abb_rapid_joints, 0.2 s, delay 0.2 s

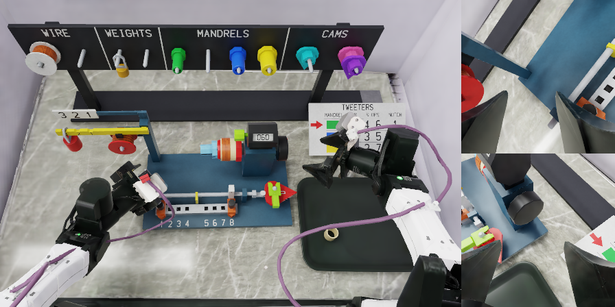R joints -10 85 50 -2 -59 -35, 378 -232 170, 54 78 -30, 83 -56 4, 86. L joints -15 71 24 25 19 38, 339 180 119, 76 -55 -36, -65 -59 -48, 65. Camera -24 5 951, 46 -3 -89, -2 -100 3
T_ROB_R: MoveAbsJ [-9.6,84.7,50.4,-2.3,-59.0,-34.8], vmax, fine, tool0;
T_ROB_R: g_MoveTo 85.8;
T_ROB_L: MoveAbsJ [-14.7,71.5,24.2,25.1,19.1,38.4], vmax, fine, tool0;
T_ROB_L: g_MoveTo 65.4;

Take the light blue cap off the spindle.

T_ROB_R: MoveAbsJ [-4.8,110.5,88.8,-64.0,-61.6,-98.5], vmax, fine, tool0;
T_ROB_L: MoveAbsJ [-21.0,90.4,48.9,4.6,26.3,72.6], vmax, fine, tool0;
T_ROB_L: g_MoveTo 65.0;
